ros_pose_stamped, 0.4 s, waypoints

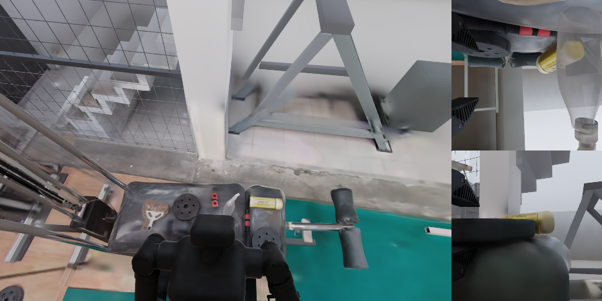R 83 -317 -24, 98 18 9, 9 3 -100, 52. L 166 -75 89, 32 -94 -10, -2 -11 99, 61. Camera -102 -47 1400, 55 2 -84, 6 -100 2
right_pose: {position: {x: 0.0830, y: -0.3175, z: -0.0242}, orientation: {x: -0.515, y: 0.434, z: -0.470, w: 0.570}}
right_gripper: {position: 0.0519}
left_pose: {position: {x: 0.1655, y: -0.0752, z: 0.0891}, orientation: {x: 0.734, y: 0.100, z: 0.125, w: 0.660}}
left_gripper: {position: 0.0609}

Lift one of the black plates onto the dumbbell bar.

right_pose: {position: {x: 0.0957, y: -0.3147, z: -0.0245}, orientation: {x: -0.516, y: 0.434, z: -0.474, w: 0.566}}
right_gripper: {position: 0.0229}
left_pose: {position: {x: 0.1658, y: -0.0751, z: 0.0892}, orientation: {x: 0.735, y: 0.100, z: 0.125, w: 0.659}}
left_gripper: {position: 0.0597}
